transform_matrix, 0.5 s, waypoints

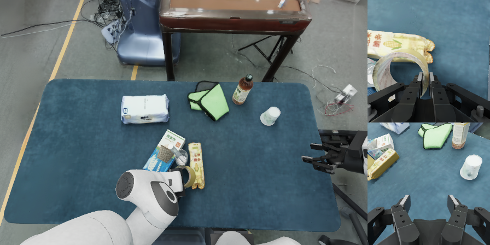R 342 -508 230, 36 53 -76, 68 -72 -18, 61. L 241 -47 83, 6 -45 -89, -99 -14 1, 9. Camera 174 -60 918, 38 0 -92, 0 -100 0
right matrix: 0.641 0.676 0.364 0.342 0.452 -0.715 0.534 -0.508 0.621 -0.178 -0.764 0.230; gripper: 0.061
left matrix: 0.129 -0.990 0.059 0.241 -0.884 -0.142 -0.446 -0.047 0.450 0.005 -0.893 0.083; gripper: 0.009

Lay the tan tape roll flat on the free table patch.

right matrix: 0.357 0.902 0.245 0.354 0.474 -0.401 0.784 -0.514 0.805 -0.164 -0.571 0.228
left matrix: 0.090 -0.996 0.005 0.226 -0.994 -0.090 -0.067 -0.057 0.067 0.001 -0.998 0.143; gripper: 0.000
